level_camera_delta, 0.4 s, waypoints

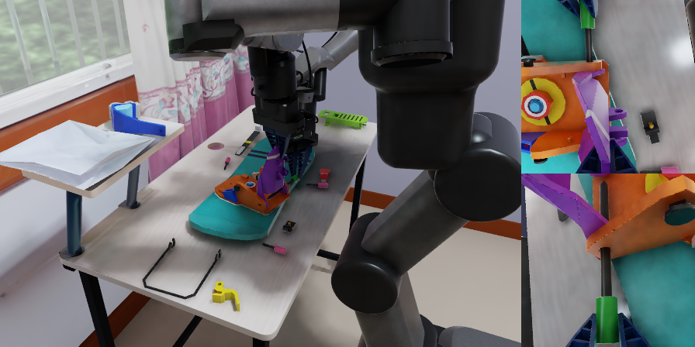R 94 558 967, -8 66 -74, -67 51 53, 15. L 43 442 864, 10 99 14, 79 1 -61, 5. Camera 601, 0 50 87, 100 0 0

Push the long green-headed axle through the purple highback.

R495500494500500501485 L500500500500500500498
